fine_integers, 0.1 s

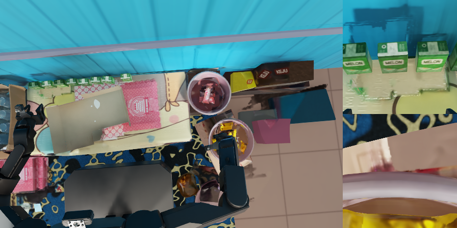R 277 -567 21, -3 21 -98, 99 15 1, 61. L 534 324 201, 82 0 -57, -1 -100 -1, 59. Camera 342 -328 1377, 9 0 -100, -8 -100 -1
27713,-56684,2072,-19353,-22618,-2135,6111,53434,32446,20078,-27816,173,-14528,5886

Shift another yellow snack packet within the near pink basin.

27692,-56693,2060,-19349,-22620,-2124,7432,53423,32438,20068,-27825,168,-14522,5995
